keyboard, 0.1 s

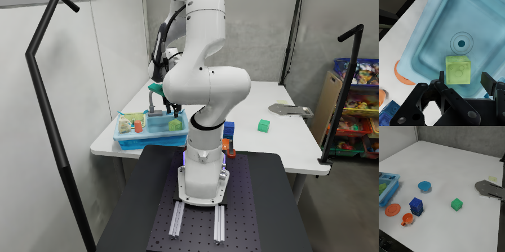R -90 581 1130, 1 100 -3, -63 3 77, 65. Camera 725, 0 50 87, 100 0 0

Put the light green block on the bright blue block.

> d2 f2 w1 x1
